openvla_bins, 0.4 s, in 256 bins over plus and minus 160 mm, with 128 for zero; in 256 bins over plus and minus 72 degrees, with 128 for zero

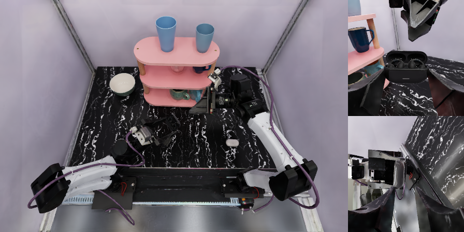R 79 -24 761, -94 -2 35, 35 5 94, 32. L -19 38 773, 78 -61 -8, 56 76 -33, 68. Camera 973, -1 -50 -87

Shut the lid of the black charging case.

106 126 150 97 107 143 130 129 126 129 130 127 123 82
